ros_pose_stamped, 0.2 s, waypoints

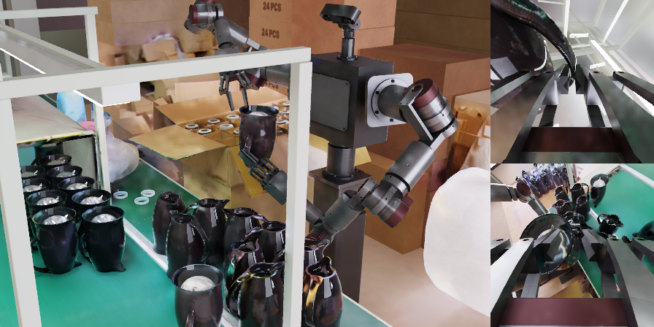R 346 -71 488, 17 61 -77, 84 -49 -21, 35. L 377 9 351, 41 -71 58, 91 39 -16, 8. Camera 1329 1414 936, -53 -78 -34, -83 56 0
right_pose: {position: {x: 0.3461, y: -0.0707, z: 0.4879}, orientation: {x: -0.833, y: -0.438, z: -0.231, w: 0.247}}
right_gripper: {position: 0.0349}
left_pose: {position: {x: 0.3774, y: 0.0088, z: 0.3505}, orientation: {x: 0.189, y: 0.418, z: -0.519, w: 0.721}}
left_gripper: {position: 0.0078}

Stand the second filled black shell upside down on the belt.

right_pose: {position: {x: 0.3459, y: -0.0659, z: 0.4731}, orientation: {x: -0.833, y: -0.438, z: -0.232, w: 0.247}}
right_gripper: {position: 0.0184}
left_pose: {position: {x: 0.3775, y: 0.0089, z: 0.3505}, orientation: {x: 0.189, y: 0.418, z: -0.518, w: 0.721}}
left_gripper: {position: 0.0000}
